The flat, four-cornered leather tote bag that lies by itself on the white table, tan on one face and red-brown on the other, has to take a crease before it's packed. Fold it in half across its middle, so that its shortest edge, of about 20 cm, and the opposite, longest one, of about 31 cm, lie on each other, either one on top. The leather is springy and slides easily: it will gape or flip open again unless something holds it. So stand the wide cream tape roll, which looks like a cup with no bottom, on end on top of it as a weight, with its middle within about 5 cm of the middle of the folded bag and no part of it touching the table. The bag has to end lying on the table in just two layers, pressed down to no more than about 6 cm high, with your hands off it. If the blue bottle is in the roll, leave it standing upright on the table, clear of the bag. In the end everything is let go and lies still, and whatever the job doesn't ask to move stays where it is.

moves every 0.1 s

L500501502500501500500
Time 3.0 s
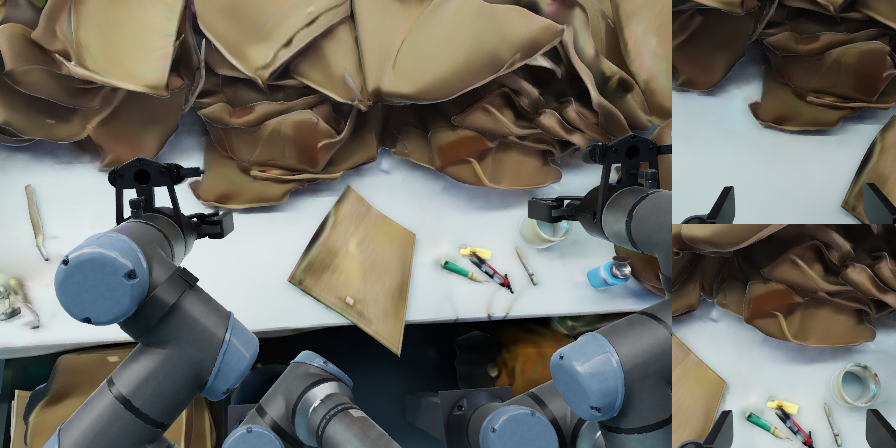C572 R599676317498590544600498508088 L454674307496588547600499510088

L501504507499506501500
L503509515497513502500
L507515525496521503500
L511522536494530505500
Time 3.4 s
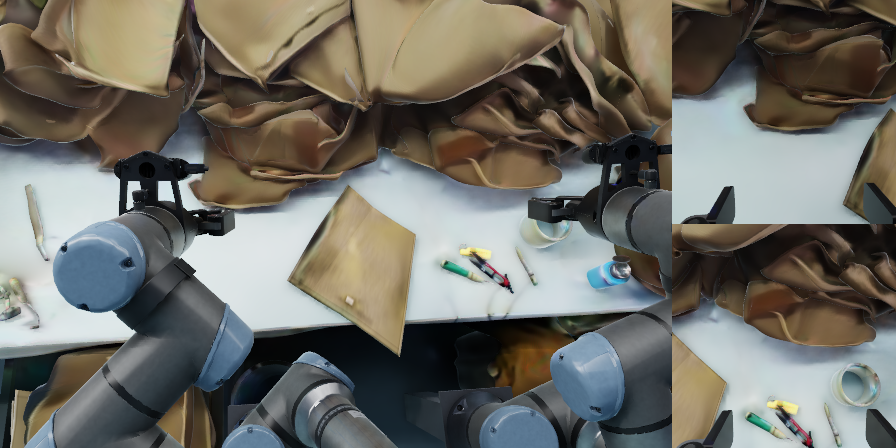C572 R599676317498590544600498508088 L454676310500589545600500501088

L517531546493538506500
L525541555493546508500
L535551563492553508500
L546561569492560509500
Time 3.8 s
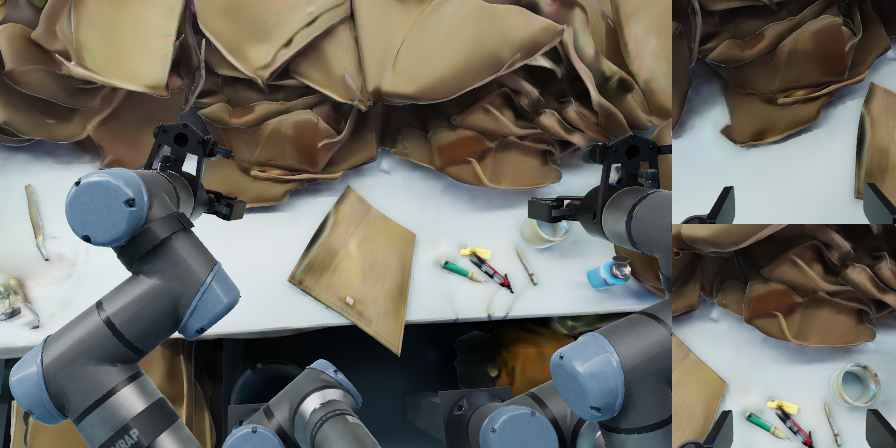C572 R599676317498590544600498508088 L459685322510592538594505465088

L558572572493565509500
L571582571493569508500
L559566554495553506500
L568573550495555505500
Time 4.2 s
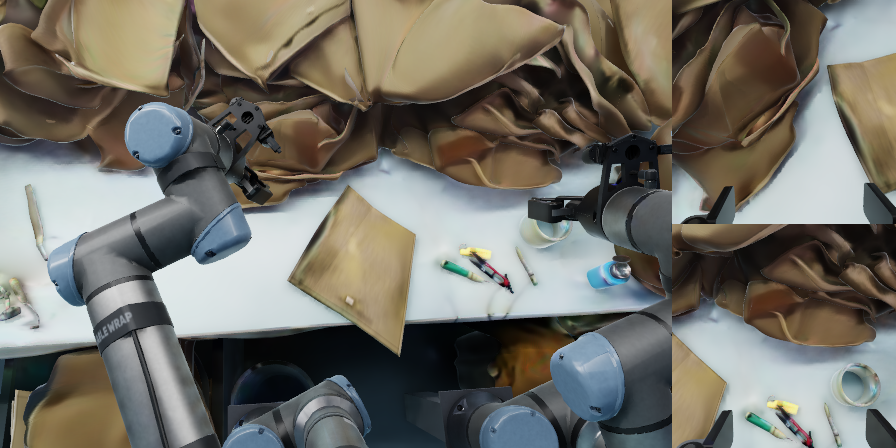C572 R599676317498590544600498508088 L473702339520595524563507423088

L577580545496557505500
L591591542496562505500
L574574532497550504500
L582580525497551503500
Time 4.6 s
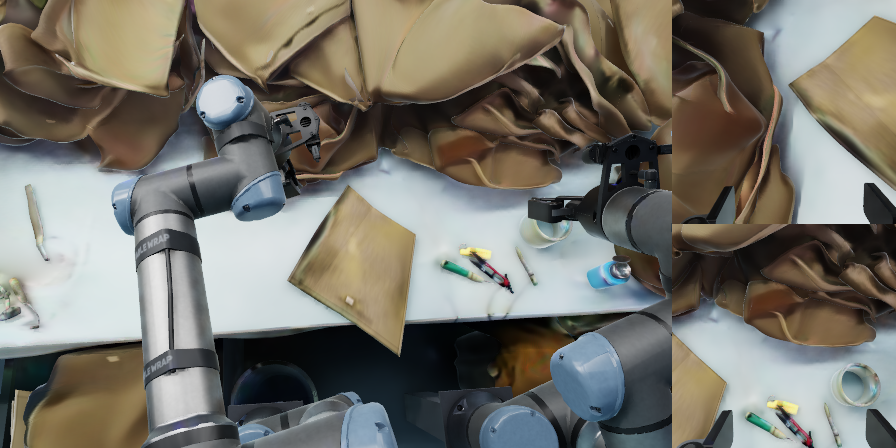C572 R599676317498590544600498508088 L492721349525596510521505402088

L586584518497551502500
L592591512496554502500
L574573507497542501500
L573573501497541501500
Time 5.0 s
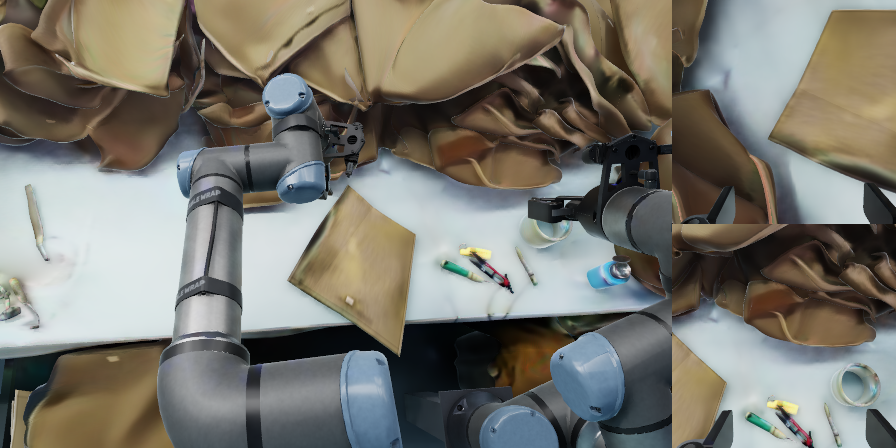C572 R599676317498590544600498508088 L512741352525597497481502402088

L569569496497538500500
L566567492498537500500
L558559491498533500500
L544546492499525500500
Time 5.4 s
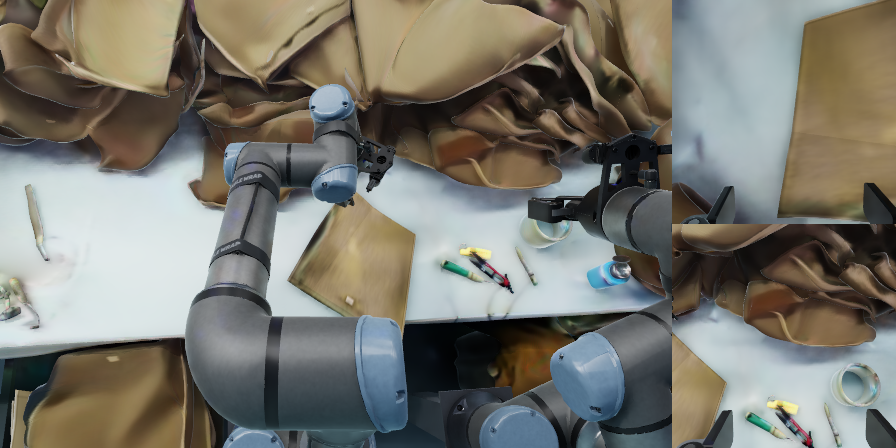C572 R599676317498590544600498508088 L527756351523597488453500412088

L529530494499517500500
L517518496499510500500
L509509498500505500500
L505504500
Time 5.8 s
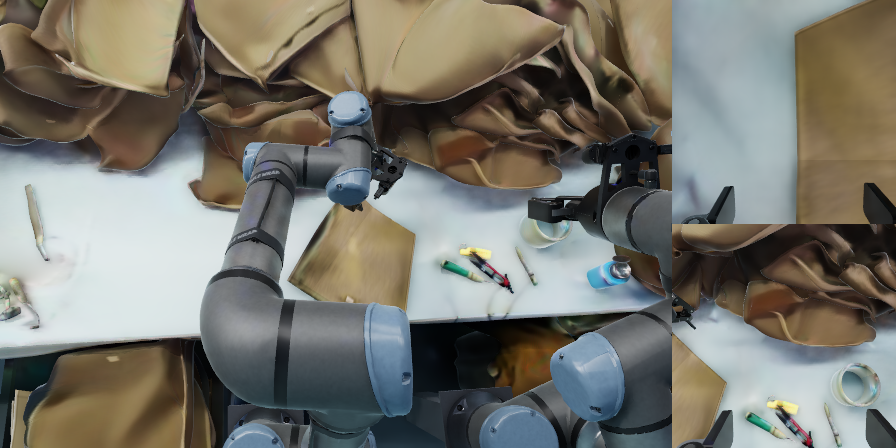C572 R599676317498590544600498508088 L533762350521597485443500418088

L502502500
hold
hold
hold
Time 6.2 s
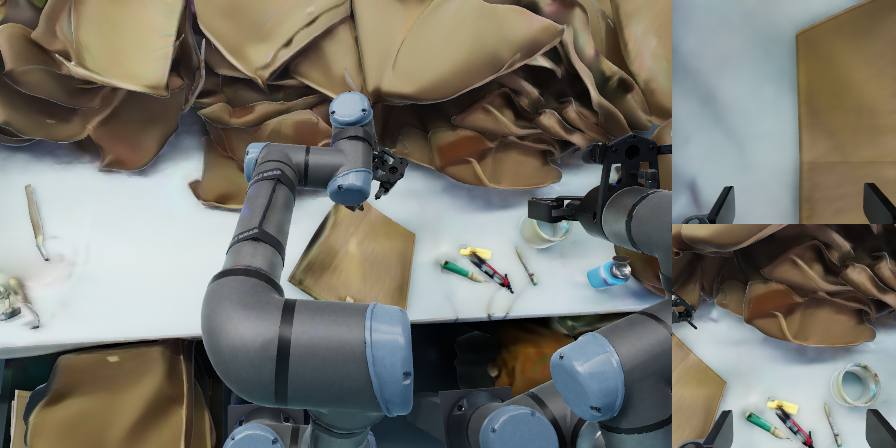C572 R599676317498590544600498508088 L533762350521597485443500418088

hold
L501504499499500500460
L502508498499500500460
L503510497499500500460
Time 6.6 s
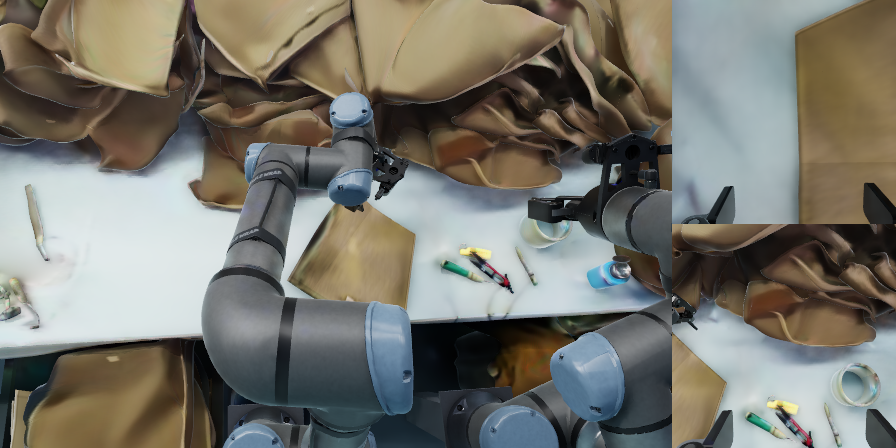C572 R599676317498590544600498508088 L533763350521597485443500418082

L503512497
L503512497500499500460
L503511497500499499463
L503510497500499499478
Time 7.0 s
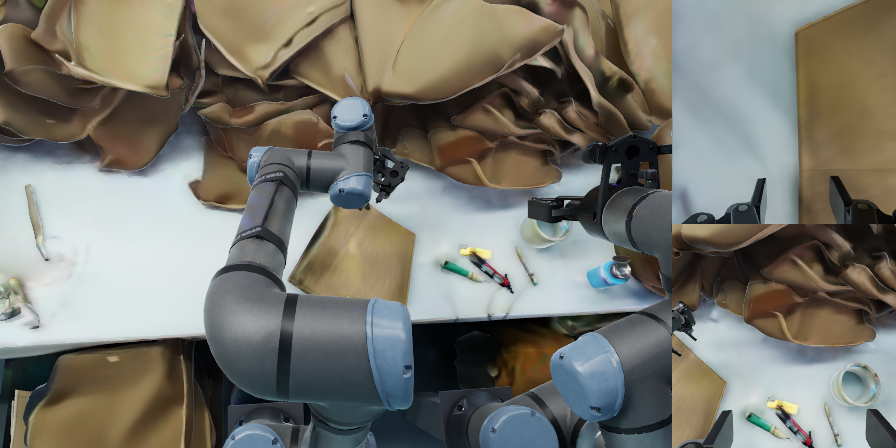C572 R599676317498590544600498508088 L534766349521597485443500418044

L503509497500500499479
L503508497500500500485
L503507498
L503507498
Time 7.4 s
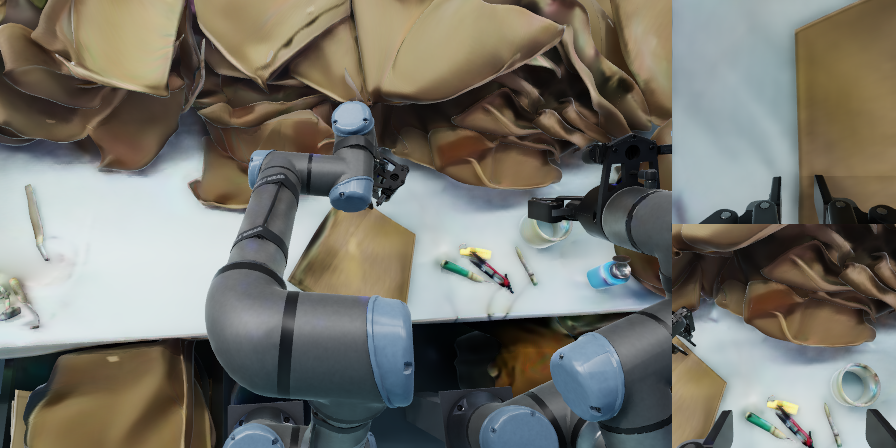C572 R599676317498590544600498508088 L535768348521597485443500418026

L502506498
L502505498
L501505499
L501504499
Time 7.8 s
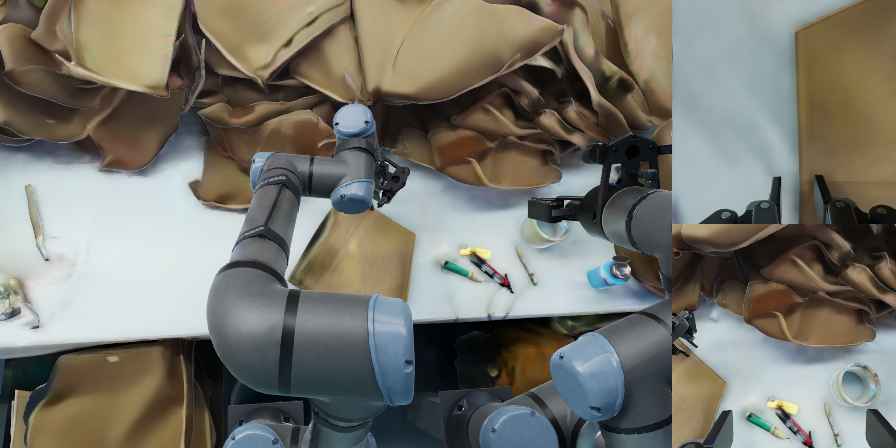C572 R599676317498590544600498508088 L535770348521597485443500418026

L501504499
L501504499
L501504499
L501504499
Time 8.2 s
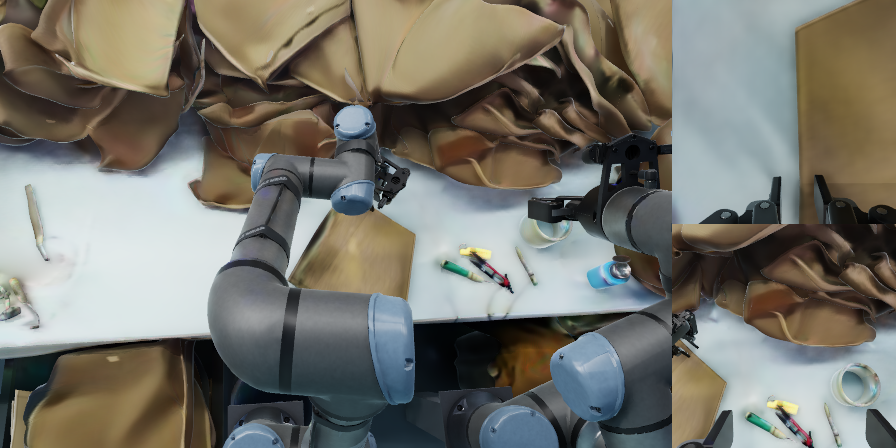C572 R599676317498590544600498508088 L535770348521597485443500418026

L501504499
L501504498
L501504499
L501503499500500500474
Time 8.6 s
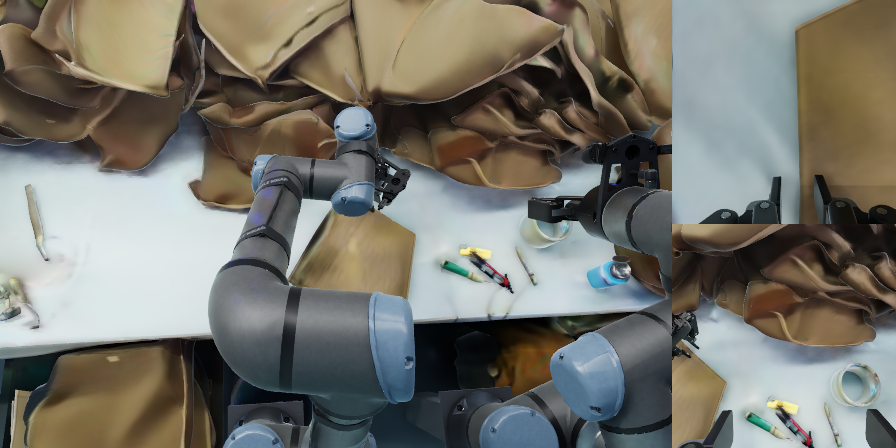C572 R599676317498590544600498508088 L536771347521597485443500418026

L500503499500500500474
L500503499500500500474
L500503499
L500502499500500500484
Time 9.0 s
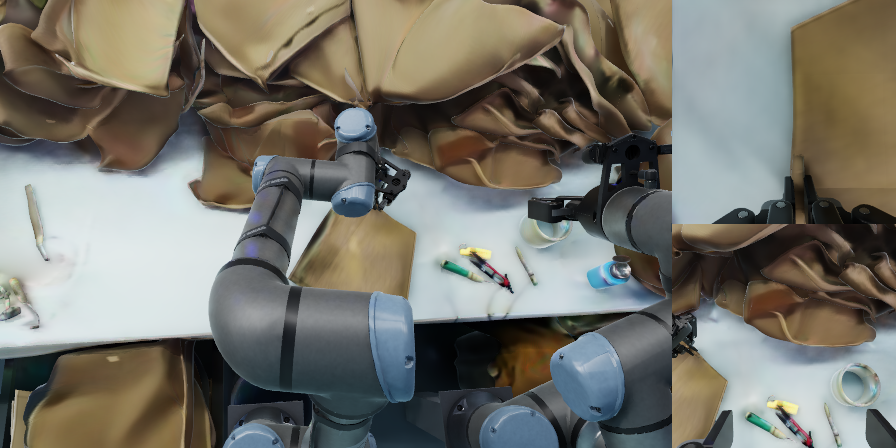C572 R599676317498590544600498508088 L536772348521597486443500418010

L500502499499499500490
L500502499499499500491
L500502499499499500491
L500501499
L500501499
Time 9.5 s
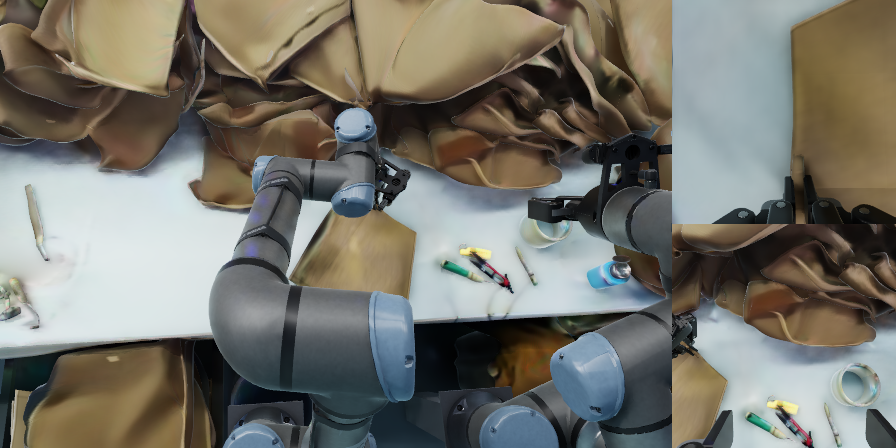C572 R599676317498590544600498508088 L536772348521597486443500418010

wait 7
L499495498500500499491
L498489497
L498484497501500498491
L497479497
L497475498502500498491
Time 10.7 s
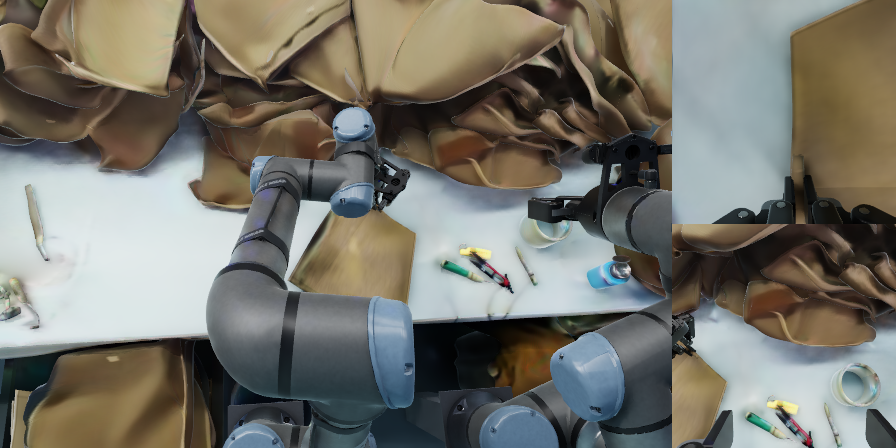C572 R599676317498590544600498508088 L536769347522596486443501418009

L497474498
L497474497502500498491
L497474497502500498491
L498479498
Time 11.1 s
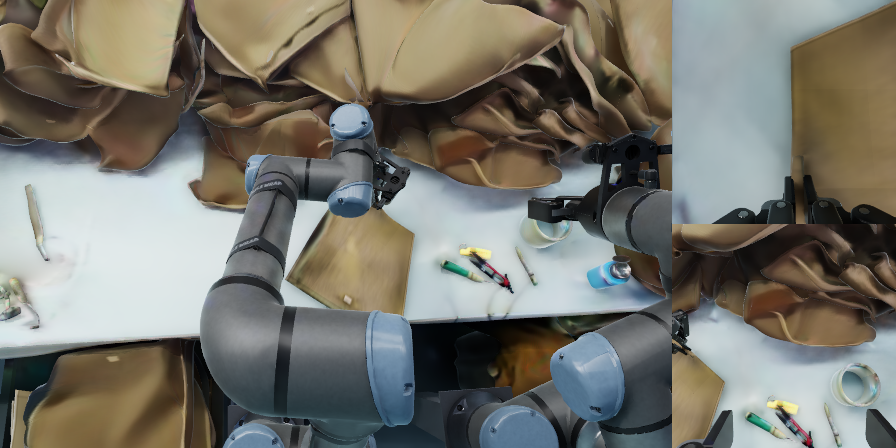C572 R599676317498590544600498508088 L535763346524596487443503418009

L497480497502500499491
L496480496502500499491
L495478494502500499491
L494477493503500498491
